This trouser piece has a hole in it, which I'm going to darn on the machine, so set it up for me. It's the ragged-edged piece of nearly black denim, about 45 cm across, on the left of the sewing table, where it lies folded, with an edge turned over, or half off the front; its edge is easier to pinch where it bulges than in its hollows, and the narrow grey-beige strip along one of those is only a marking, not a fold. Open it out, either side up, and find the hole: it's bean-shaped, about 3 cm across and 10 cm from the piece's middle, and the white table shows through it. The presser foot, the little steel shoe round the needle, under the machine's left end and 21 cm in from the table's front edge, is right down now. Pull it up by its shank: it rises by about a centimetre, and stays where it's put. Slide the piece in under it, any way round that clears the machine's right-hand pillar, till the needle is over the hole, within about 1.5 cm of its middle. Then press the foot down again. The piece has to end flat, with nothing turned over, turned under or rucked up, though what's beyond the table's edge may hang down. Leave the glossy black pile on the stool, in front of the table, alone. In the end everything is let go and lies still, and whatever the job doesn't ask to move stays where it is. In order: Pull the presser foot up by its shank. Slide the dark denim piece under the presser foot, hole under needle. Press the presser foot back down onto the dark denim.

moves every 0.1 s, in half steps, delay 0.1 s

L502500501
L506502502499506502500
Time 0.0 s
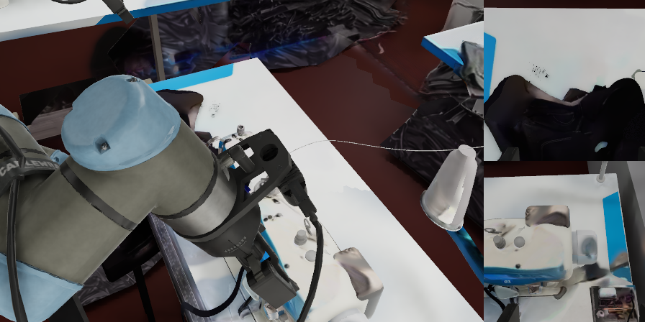C545 R511625331545587519538500408087 L436629494544588517540497409087

L512504502497514503500
L520506505496522507500
L528510505494528506500
L536514506493534508500
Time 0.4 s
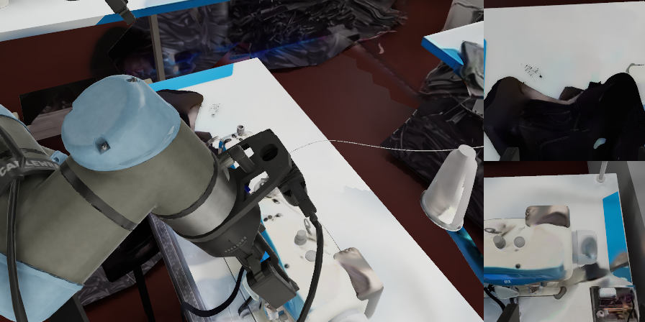C545 R511625331545587519538500408087 L439630495543590511532496405087

L542518508491542508500
L549520506490548509500
L552526507489554509500
L559532506487556508500
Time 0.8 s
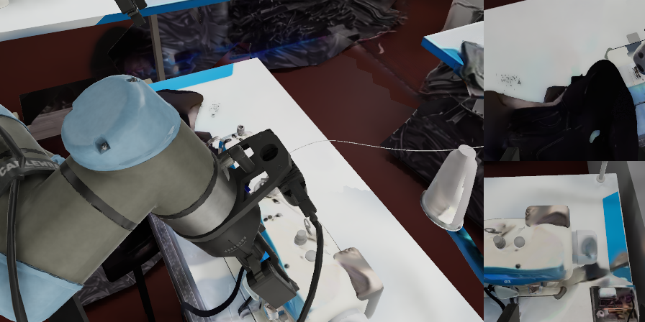C545 R511625331545587519538500408087 L446633496539592495506492401087

L566538506484560505500
L571544501482564502500
L575550498481568500500
L576558494479568499500
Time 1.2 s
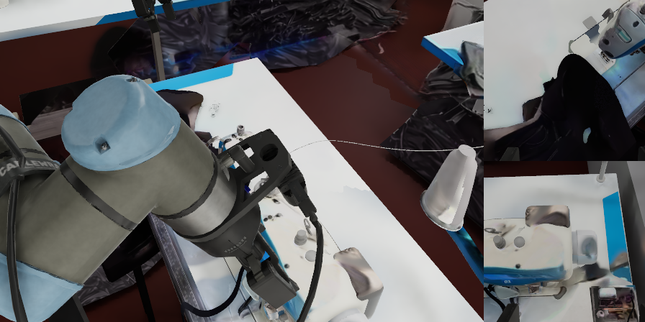C545 R511625331545587519538500408087 L458640497530591472469482407087

L580564489476568496500
L581572485475568493500
L583580480474570491500
L581586475472568490500
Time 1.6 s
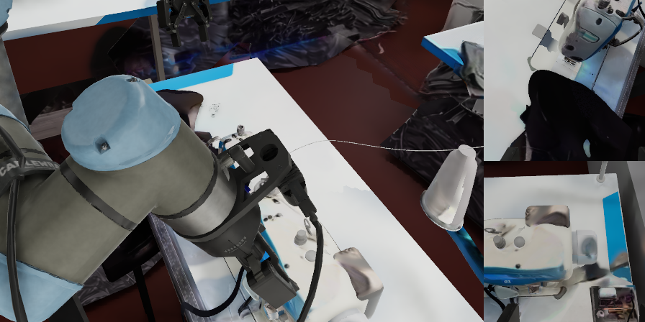C545 R511625331545587519538500408087 L472652495515585449433471432087

L581592466468566489500
L577596461467562486500
L572600455465558484500
L567602451463554483500
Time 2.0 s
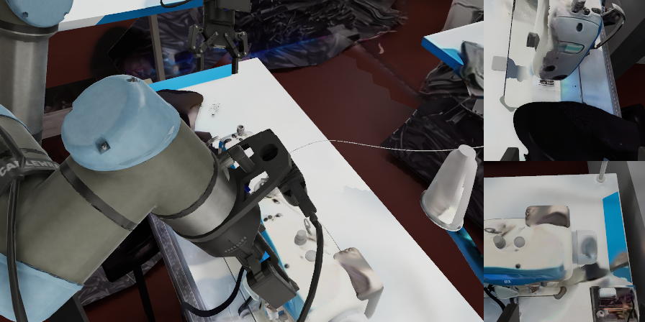C545 R511625331545587519538500408087 L486669489496572431410468471087

L562604447463552483500
L555604445463548483500
L547604442463542483500
L541600442465538486500
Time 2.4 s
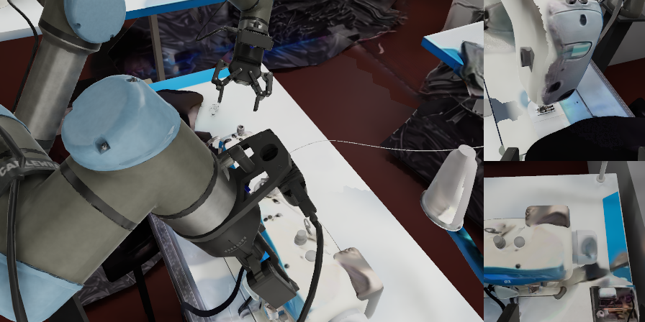C545 R511625331545587519538500408087 L497687480479557420403475508087

L535596440467534486500
L528588442468530487500
L523582446470524488500
L518572453474520489500
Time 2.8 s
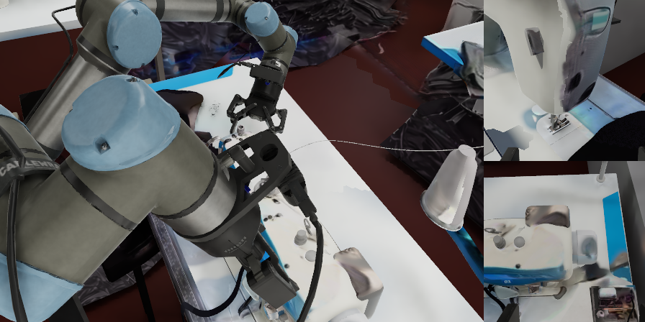C545 R511625331545587519538500408087 L503704469466542416406488532087

L512562458478516490500
L508550465483512494500
L505536472487508495500
L503522484492506497500
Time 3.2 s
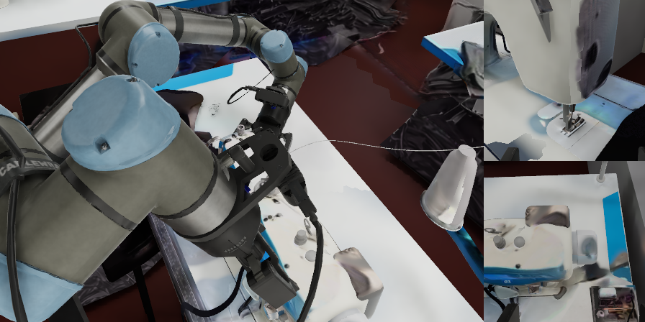C545 R511625331545587519538500408087 L505715462459533415409498542087

L503510492
L501504498
hold
hold
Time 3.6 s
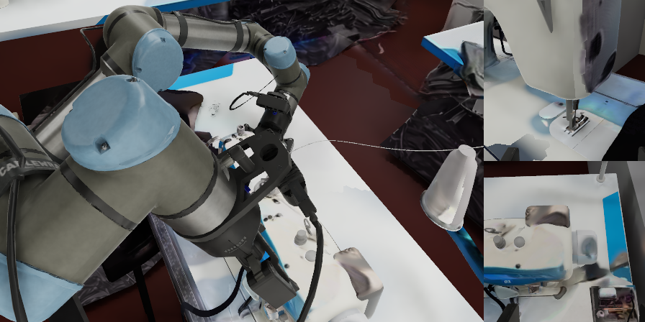C545 R511625331545587519538500408087 L505717461458531415410500544087

hold
L496508488500500500460
L490512480500500500460
L488514473500500500460
L490508473500500500470
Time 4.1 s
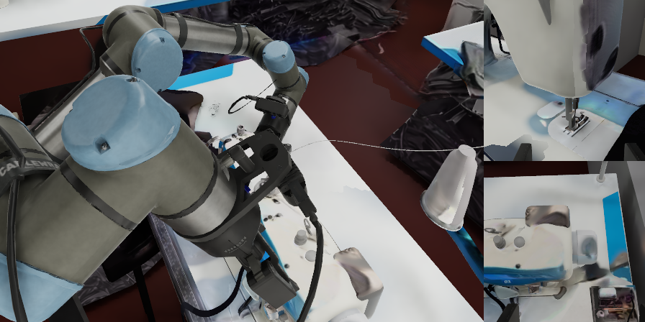C545 R511625331545587519538500408087 L504719458458531415410500544063

L490508473500500500485
L489508475500498500495
L490506480
L496502488
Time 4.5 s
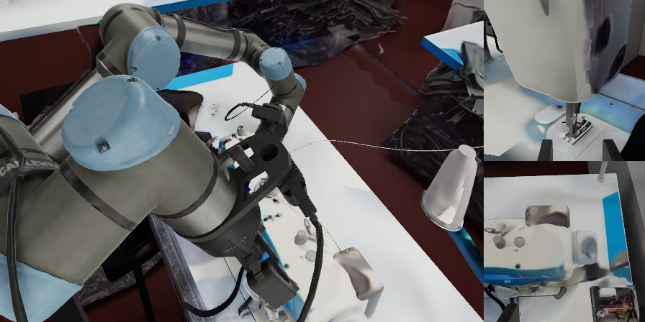C545 R511625331545587519538500408087 L502721454458530414410500544041

L496500488501500498485
L496500486501500498485
L493500483500500500485
L494498485
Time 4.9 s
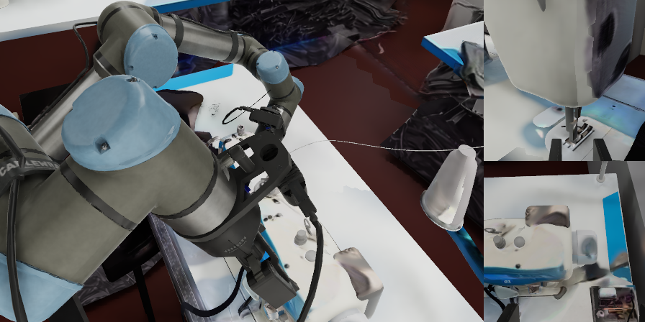C545 R511625331545587519538500408087 L500722451458531414410500544026

L496498488
L496498488
L498500489
L498500489
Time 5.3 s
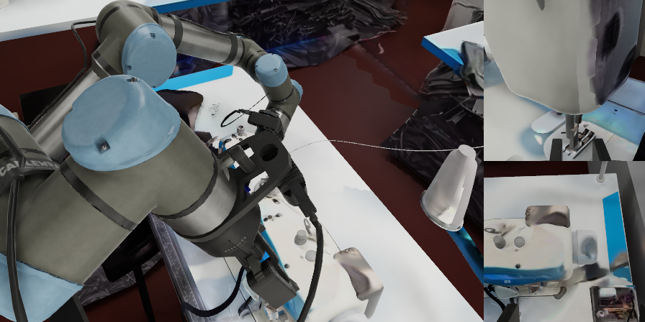C545 R511625331545587519538500408087 L499722449458530414410500544026

L497498490
L496498492
L498498493
L500498494
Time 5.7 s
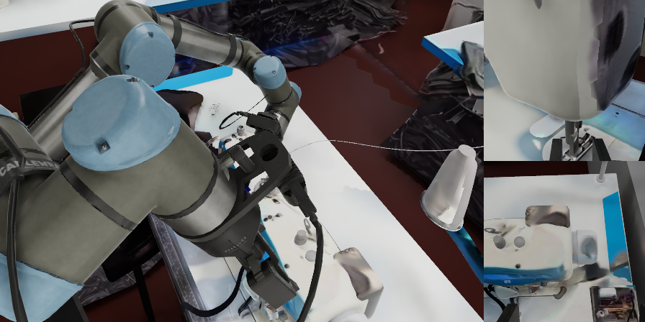C545 R511625331545587519538500408087 L499722448458530414410500544026

L500496494
L498498495
L498498495
L499498496
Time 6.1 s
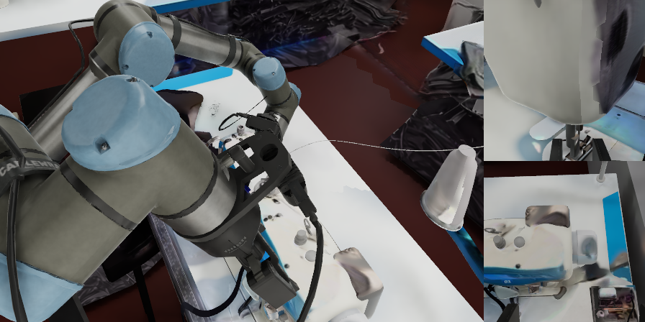C545 R511625331545587519538500408087 L498723447458530414410500544026

L500496494
L500498494
L498498493
L499498496
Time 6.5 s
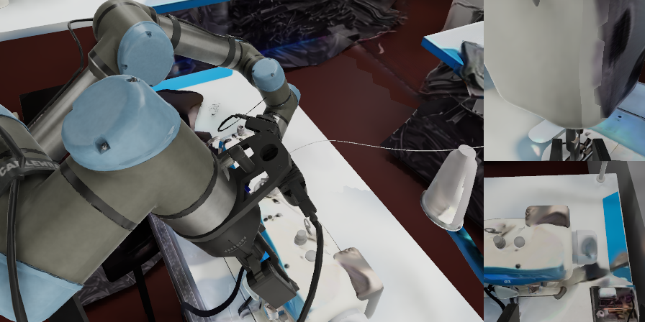C545 R511625331545587519538500408087 L498723446458530414410500544026

L499496496
L499498496
L499498496
L501498498501500498491
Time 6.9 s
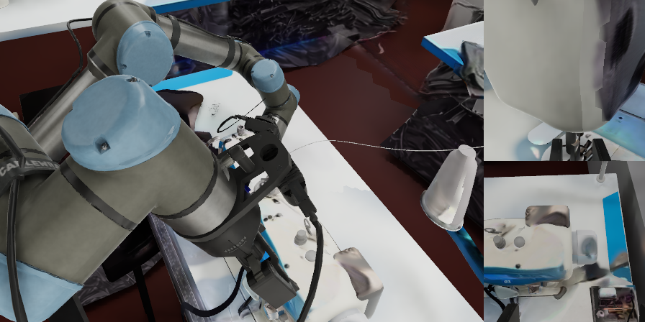C545 R511625331545587519538500408087 L497723445458530414410500544026

L503496499501500498491
L503496499501500498491
hold
hold
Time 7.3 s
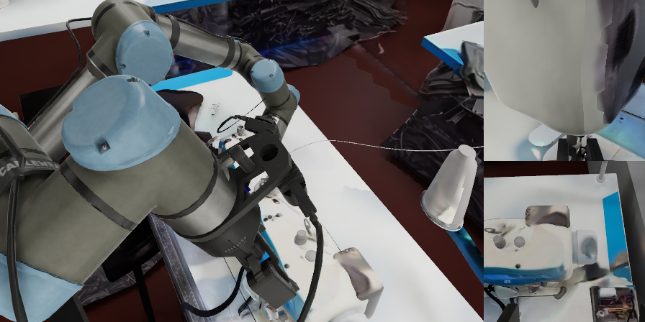C545 R511625331545587519538500408087 L497723444458531415410500544017

hold
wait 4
L500500500500500500483
L500500500500500500483
L500500500500500500483
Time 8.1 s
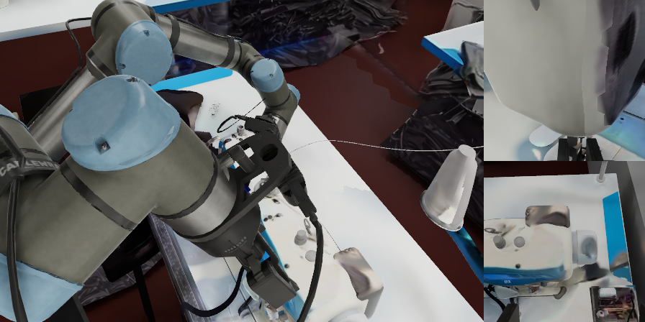C545 R511625331545587519538500408087 L497723444458531415410500544013

L500500500500500500489
L500500500500500500489
L500500500500500500489
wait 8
L500492500
L500486500
L500478500
L500476500
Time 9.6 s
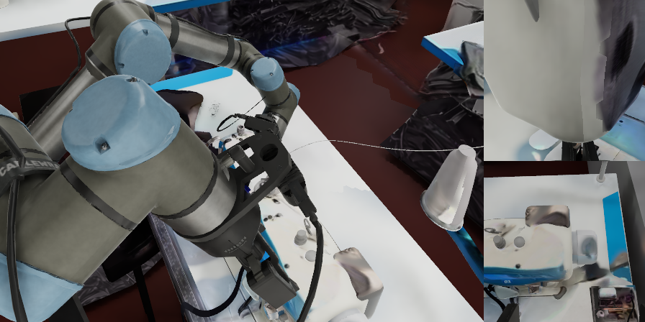C545 R511625331545587519538500408087 L497721444458531415410500544010

L500482500
L500492500
L500500500
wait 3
L500500500500500500515
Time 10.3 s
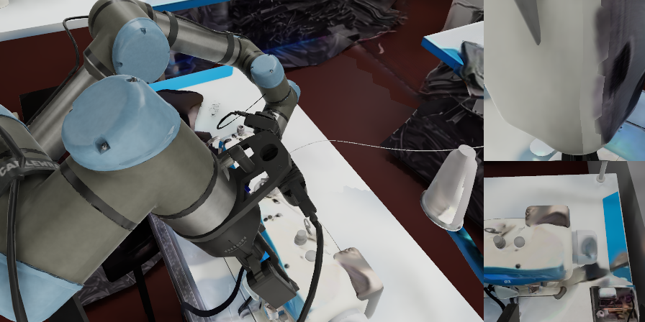C545 R511625331545587519538500408087 L497720444458531415410500544010

L500500500500500500515
L500500500500500500515
L500500500500500500507
hold
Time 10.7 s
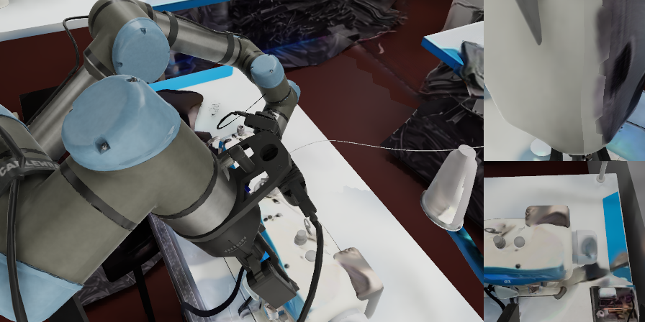C545 R511625331545587519538500408087 L497720444458531415410500544025

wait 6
L504496512
L509494522
L515494530
L513498530
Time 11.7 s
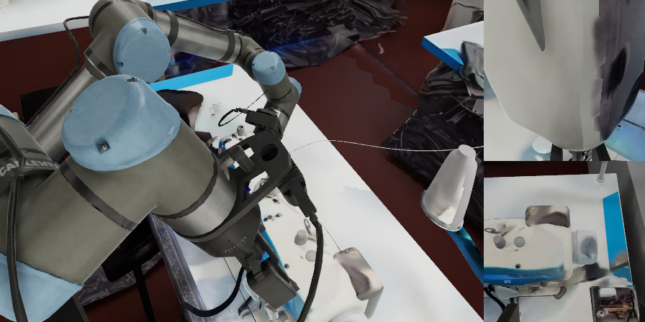C545 R511625331545587519538500408087 L499718447458531415410501544025

L513496530
L511496529
L512496527
L511498525
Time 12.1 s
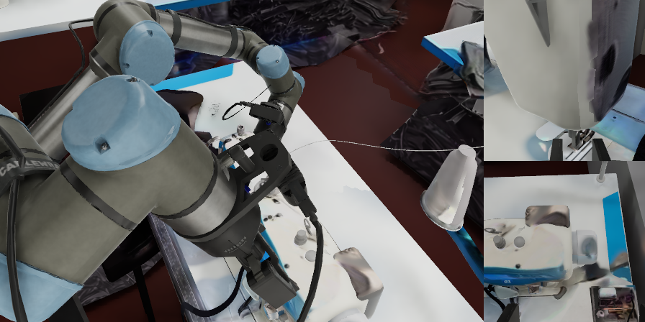C545 R511625331545587519538500408087 L501717452458531415410501544025

L507500517
L498474531506496496540
L489446549513492494540
L490450543511494493540
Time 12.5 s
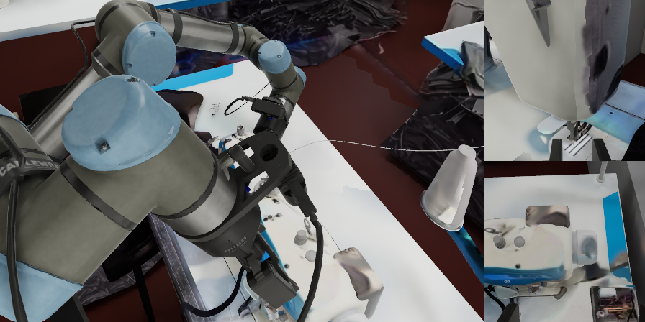C545 R511625331545587519538500408087 L502714456460533415410501543032

L495478520505498498540
L499502502500500500537
L499502502500500500524
L499502502500500500512
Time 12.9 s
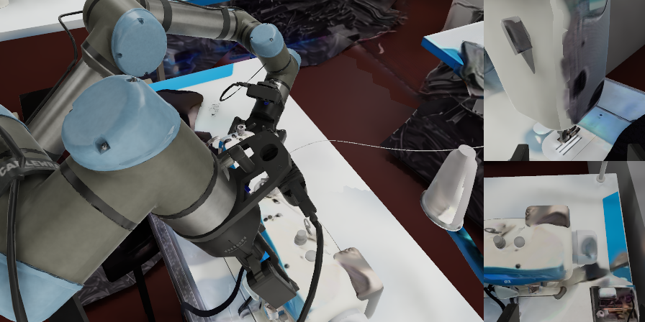C545 R511625331545587519538500408087 L501709460462537415409501541081

hold
hold
L495504509502498501500
L480506529507496498500
